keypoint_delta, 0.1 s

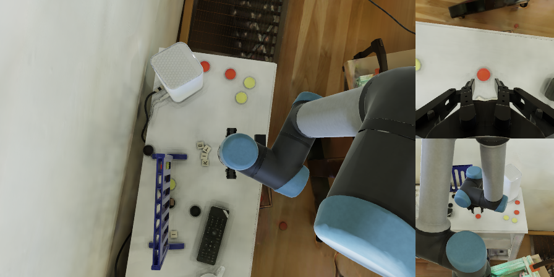R 64 1041 25, -1 100 0, -1 0 -100, 40. Camera 1088, 0 100 7, 100 0 0

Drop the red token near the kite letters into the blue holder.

R502502500502500503501500494
